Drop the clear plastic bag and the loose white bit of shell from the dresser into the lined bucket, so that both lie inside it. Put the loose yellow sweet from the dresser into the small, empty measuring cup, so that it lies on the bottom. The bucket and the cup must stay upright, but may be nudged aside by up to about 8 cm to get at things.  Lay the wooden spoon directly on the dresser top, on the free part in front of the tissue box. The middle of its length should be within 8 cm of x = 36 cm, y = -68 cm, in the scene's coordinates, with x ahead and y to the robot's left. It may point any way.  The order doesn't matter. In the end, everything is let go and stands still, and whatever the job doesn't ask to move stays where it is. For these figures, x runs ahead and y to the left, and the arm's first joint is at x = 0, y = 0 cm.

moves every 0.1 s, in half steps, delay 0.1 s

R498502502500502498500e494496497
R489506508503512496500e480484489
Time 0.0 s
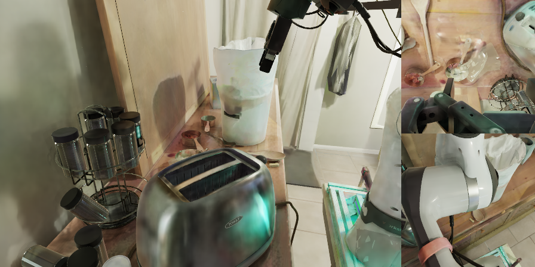C525 R534530393471596499481493402088e659486340

R475512518506524491500e455468479
R457524532510538485500e422448467
R438538545513552480500e387428460
R421556554514560476500e352416460
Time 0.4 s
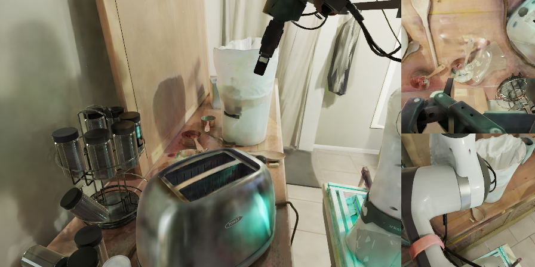C525 R531532394474596504471496405088e655483338

R406576558512566476500e324410474
R394596556508568477500e303412493
R385616549501568478500e293418518
R381634536495568483500e291432544
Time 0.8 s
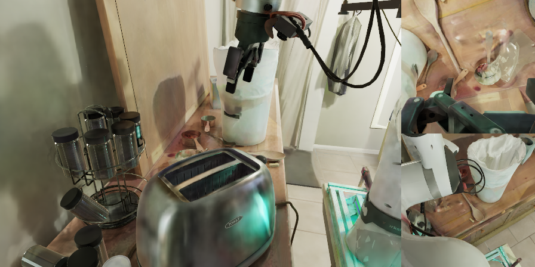C525 R520544400488598517443507418088e635473333

R379646521490564488500e297446569
R380652503483562493500e312462590
R385646486478558497500e334476603
R393634473476554500500e357488611
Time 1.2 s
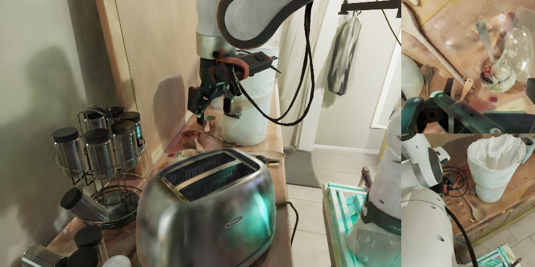C525 R506566402500599517421510439088e609465340

R400612464473550504500e384498609
R411588462474544508500e411504601
R424564466476536508500e434508585
R443538475483526507500e456508562
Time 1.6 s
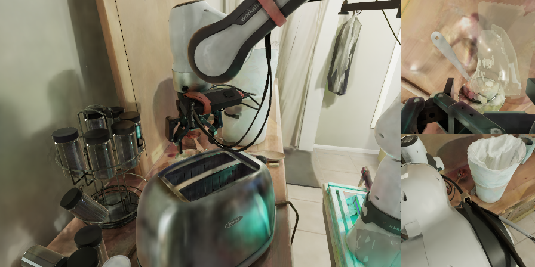C525 R494583397502600507410505458088e593464352

R462518484487518504500e474506538
R475502492493512503500
R482494497495508503500
R486492498498506502500
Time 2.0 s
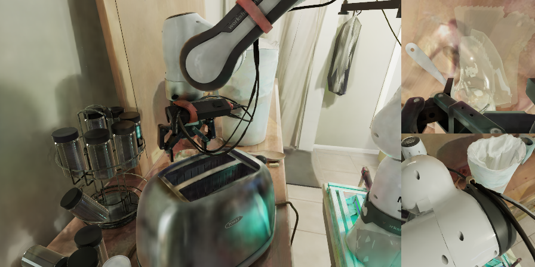C525 R490588395501600501407501464088e588465359

R490494498498506502500
R490494498
R492496499
R496498499
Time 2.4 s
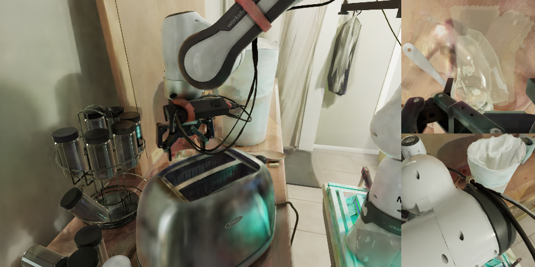C525 R488587395500600501406500466088e588465359

hold
hold
hold
hold
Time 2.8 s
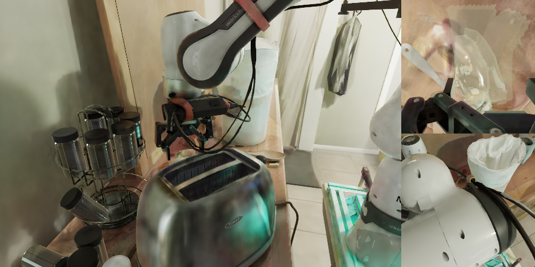C525 R488587395499600500406500467088e588465360

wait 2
R505526497
R507548495
R509560495
R506566501
R503562505
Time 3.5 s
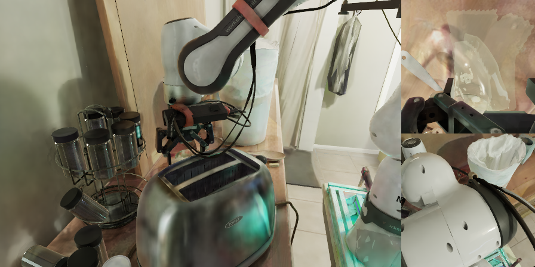C525 R489591393501600498405500468088e586465362

R501556506
R501546508504496503500
R501540508504496503500
R503530509506498503500
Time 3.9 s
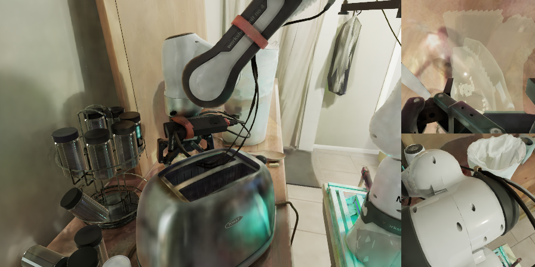C525 R489598393501600498405500467088e584467368

R503528509506498503500
R503528509506498503500
R504530511506496503500
R504528511506496503500
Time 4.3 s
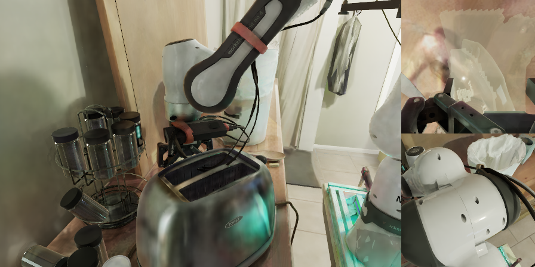C525 R488601393501600497405500468088e583467371

R504524511506498503500
R505518509506498501500
R505514509506498501500
R505510509508496501500
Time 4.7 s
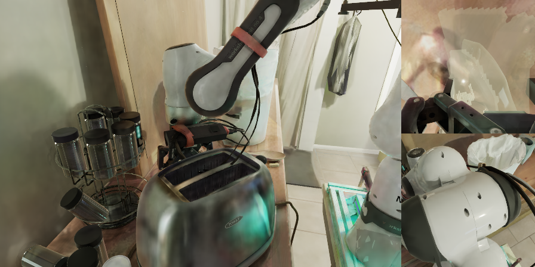C525 R488603393501600497405500468088e582468373

R505510509508496503460
R503508509506496503460
R505508505506498503460
R504506503504498501460
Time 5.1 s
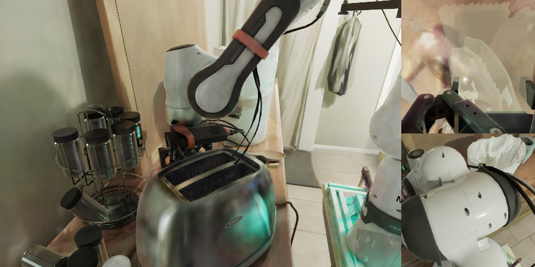C525 R488603394500600499406499467072e582468373

R506506501502500500460
R506506499502500500460
R506506499502500500460
R506506499500500500460
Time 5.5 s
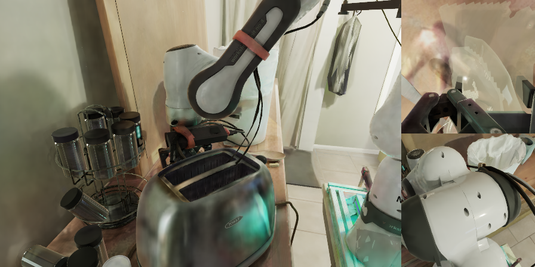C525 R488603394500600500406500467067e582468373

R506506499
R506506499
R507506497
R507506497
R507506497
R507506497
R507506497
R507506497
R507506497
R507506497
R507506497
R507506497
R507506497
R507506497
R507506497
R507506497
R507506497
R509476497
R511448498
R518400501500504500490
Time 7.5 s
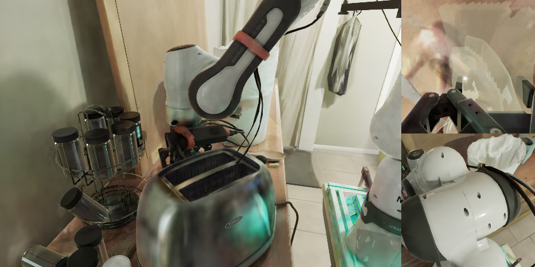C525 R488603394499600500406499467067e582468371

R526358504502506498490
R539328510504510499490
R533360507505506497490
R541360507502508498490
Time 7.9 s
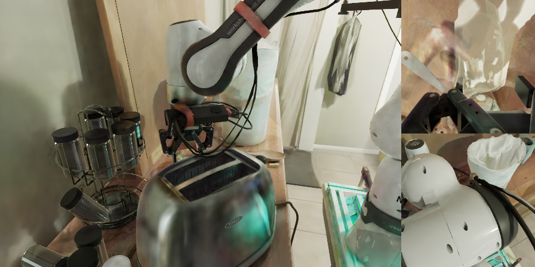C525 R489588396498600500404498473062e588465360

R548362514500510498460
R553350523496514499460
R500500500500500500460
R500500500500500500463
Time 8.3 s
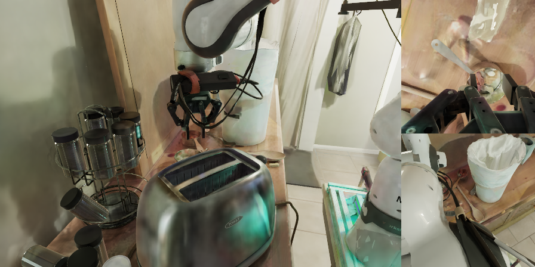C525 R495571400499600503402499480033e595464346

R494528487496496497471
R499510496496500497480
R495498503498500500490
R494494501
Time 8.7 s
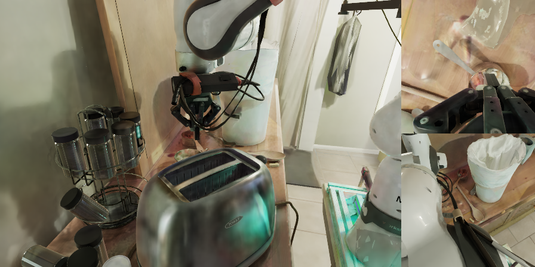C525 R496573399499600503402500480000e595464345

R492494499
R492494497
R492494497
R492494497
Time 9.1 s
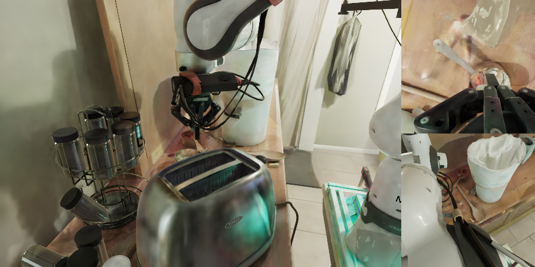C525 R495573400499600503402500480000e595464345

R494496497
R498498498
R501500496
R501500496
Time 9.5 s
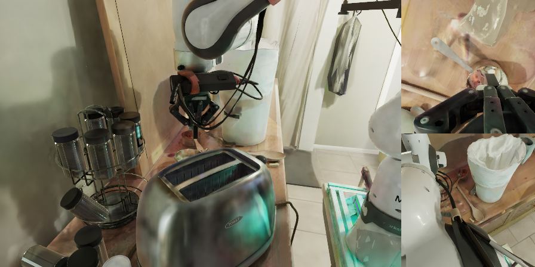C525 R494573400499600504402500480000e595464345

R501500494
R501500494
R501500496
hold
hold
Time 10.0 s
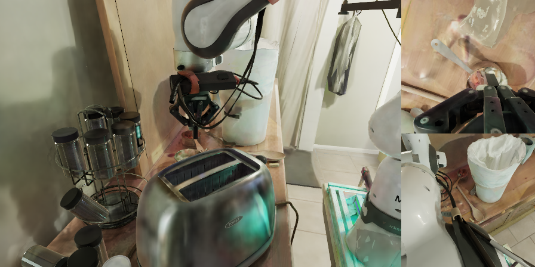C525 R495573399499600503402500480000e595464345

hold
hold
hold
R500514486490512500540
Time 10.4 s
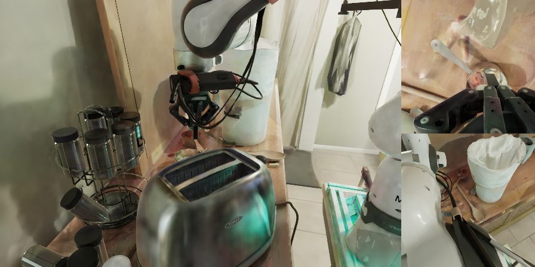C525 R494573399499600502402500480000e595464345

R498530471478524501540
R496542461469534501540
R495552457465540501540
R495556455464544500540
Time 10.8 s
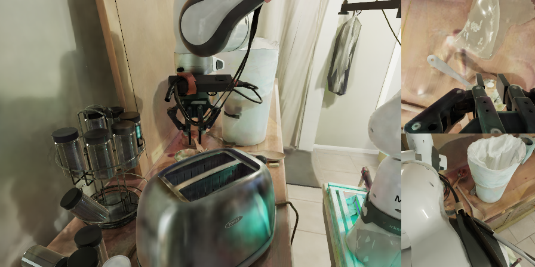C525 R494576395498600492401497488026e594464348

R497556455462546500540
R500554460466544499540
R501550466470540499538
R502544472476536498529
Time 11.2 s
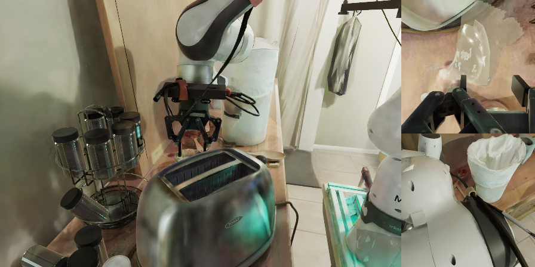C525 R492582387494596472400496508063e591464354

R502534484486528498520
R504530490490524498511
R503528494494522499500
R503528494494522499500
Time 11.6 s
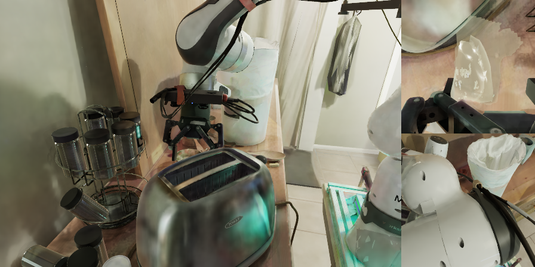C525 R492586383490592462402498519087e589464359

R505528495494522497500
R505528495494522497500
R505530495494522497500
R506528499496518497500
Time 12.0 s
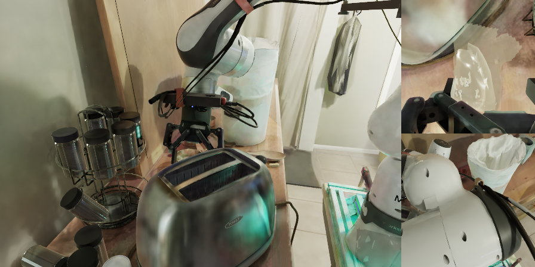C525 R491587381488590458403498525087e589465360

R508524503501514496500
R509520507503512496500
R509516509505512497500
R509514509505510497500
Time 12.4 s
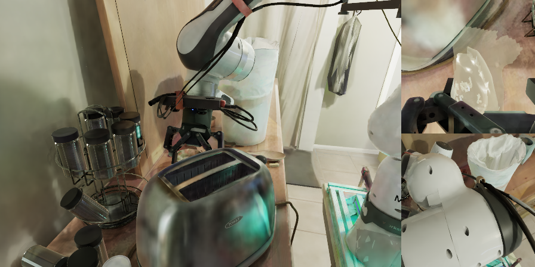C525 R491589380487588455404499527087e588465361

R509514509505510497500
R509514506505508497500
R506510503504504499500
R504504499
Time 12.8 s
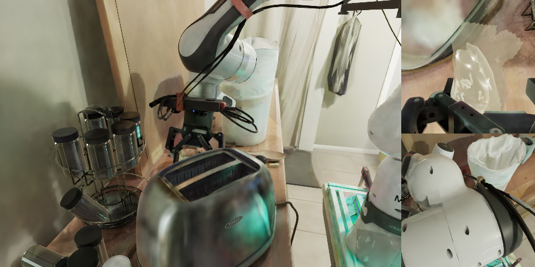C525 R492590381486589457405500531087e589465361

hold
hold
R500496500
R502496502
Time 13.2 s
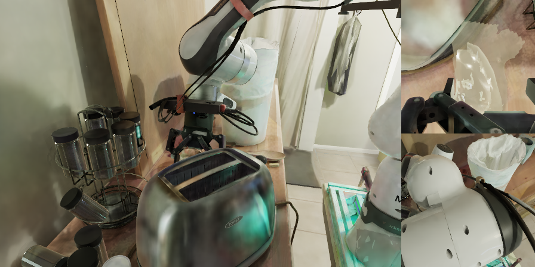C525 R492591381486589457405500532087e589465361

R502496502
R502496502
hold
hold
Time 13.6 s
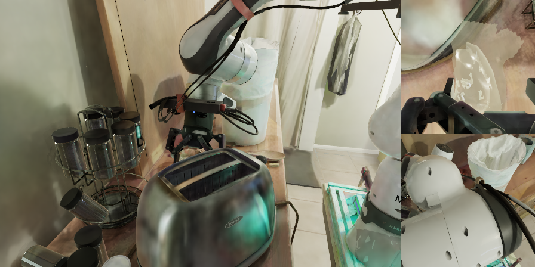C525 R492590381485590458405499532087e589465361

hold
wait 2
R504528490
R502550486500500498500
R501564482
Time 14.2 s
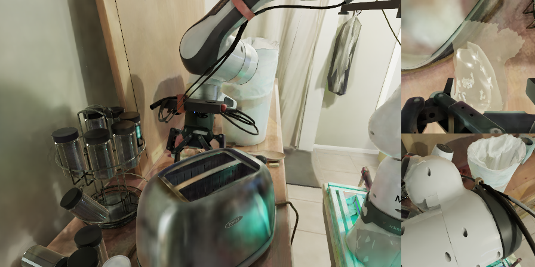C525 R493591381486590458405500532087e589465361

R495568481
R491560482
R488552488
R485544490
